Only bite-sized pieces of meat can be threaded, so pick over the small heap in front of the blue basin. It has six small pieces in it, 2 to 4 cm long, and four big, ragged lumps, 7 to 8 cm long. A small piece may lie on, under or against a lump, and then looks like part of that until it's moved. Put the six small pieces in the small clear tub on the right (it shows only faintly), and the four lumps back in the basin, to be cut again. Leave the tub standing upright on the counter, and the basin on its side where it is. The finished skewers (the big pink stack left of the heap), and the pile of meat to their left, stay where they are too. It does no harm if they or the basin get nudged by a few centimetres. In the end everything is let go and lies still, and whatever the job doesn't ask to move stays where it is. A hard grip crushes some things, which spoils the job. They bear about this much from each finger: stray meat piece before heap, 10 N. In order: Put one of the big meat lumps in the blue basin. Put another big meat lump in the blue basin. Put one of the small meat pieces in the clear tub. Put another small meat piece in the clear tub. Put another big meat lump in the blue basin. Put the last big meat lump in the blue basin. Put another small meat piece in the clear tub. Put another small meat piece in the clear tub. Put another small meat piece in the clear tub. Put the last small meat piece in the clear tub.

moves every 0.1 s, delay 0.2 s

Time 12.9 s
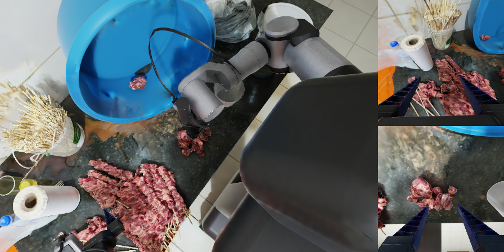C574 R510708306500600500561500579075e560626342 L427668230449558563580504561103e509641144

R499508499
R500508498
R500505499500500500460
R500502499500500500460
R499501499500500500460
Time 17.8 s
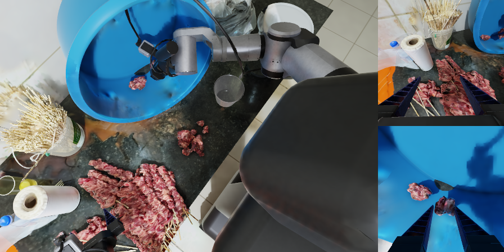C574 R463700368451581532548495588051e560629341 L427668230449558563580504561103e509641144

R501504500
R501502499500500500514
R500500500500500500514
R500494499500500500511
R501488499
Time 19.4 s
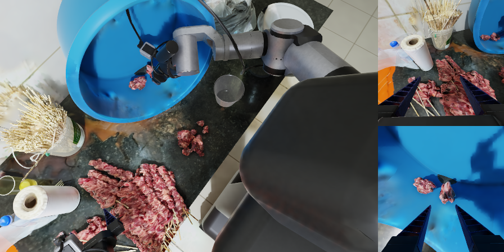C574 R470698355458588523551502586064e561627342 L427668230449558563580504561103e509641144

R573506422485501476500e504495504
R575500435489499476500e504495504
R565496454494498481500e504495503
R543495474497498488500e503497502
R518497491499499495500e501499501
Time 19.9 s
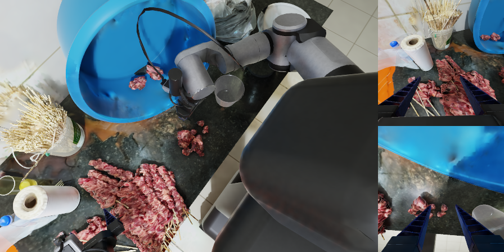C574 R505701319496600500555502583064e563625344 L427668230449558563580504561103e509641144

R504500499
R501500501
hold
hold
R501506501501496500478
R501512500501493500478
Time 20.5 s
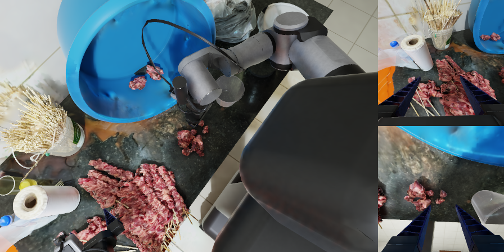C574 R509700316500600499554501584064e564625344 L427668230449558563580504561103e509641144

R501515498500492500488
R501515498499491500500
R501510498499495500500e498497501
R500510498500495500500e497498500
R500512501501492500500
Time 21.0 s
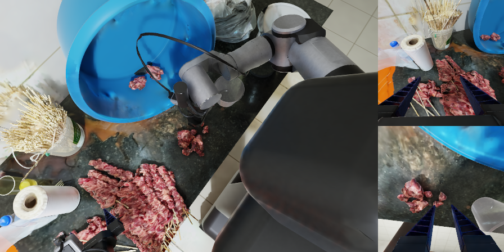C574 R510706316500600499543501590042e564626344 L427668230449558563580504561103e509641144

R501515499500492500500
R501515498499492499500
R500510499500495499500
R499509499
R499511499
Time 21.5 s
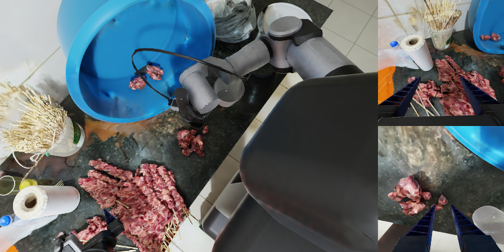C574 R510712316501600500531500595042e563627343 L427668230449558563580504561103e509641144

R500513499
R500510499
R500508499
R500505499499500501460
R500503499499500500460
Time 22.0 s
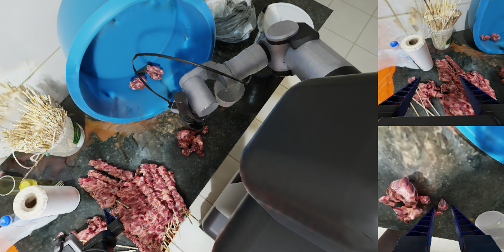C574 R510717316500600501531499595042e562629342 L427668230449558563580504561103e509641144

R500501500500500500473
R499500499500500500479
R499500499500499500479
R499500499500499500479
R500494500
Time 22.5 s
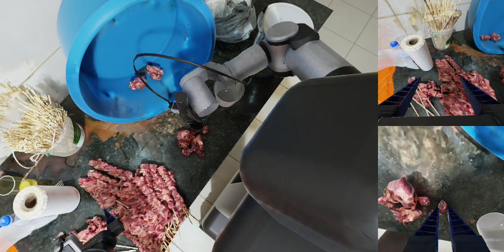C574 R510718316500600500531500595021e563629342 L427668230449558563580504561103e509641144

R500488500
R499484501
R499484501
R499485501
R499485500
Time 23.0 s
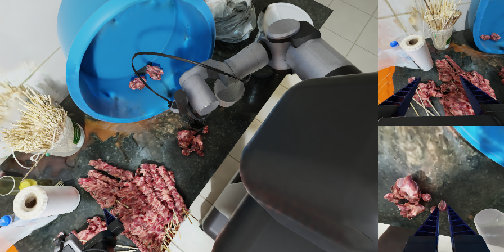C574 R510712316501600500531500595021e562627343 L427668230449558563580504561103e509641144

R500490500
R500496501
hold
hold
hold
